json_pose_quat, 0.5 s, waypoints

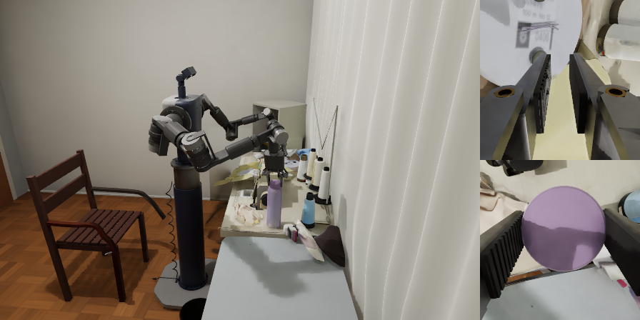R 549 -388 226, 7 36 -93, 99 -17 0, 54. L 623 416 104, 35 -61 -71, 36 -61 71, 15. Camera 531 -1772 849, -10 93 -34, 99 11 0
{"right": {"position": [0.549, -0.388, 0.226], "rotation": [0.120, -0.751, -0.633, -0.145], "gripper": 0.054}, "left": {"position": [0.623, 0.416, 0.104], "rotation": [0.369, 0.892, 0.242, 0.099], "gripper": 0.015}}

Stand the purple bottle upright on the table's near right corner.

{"right": {"position": [0.549, -0.390, 0.264], "rotation": [0.120, -0.750, -0.633, -0.149], "gripper": 0.046}, "left": {"gripper": 0.016}}
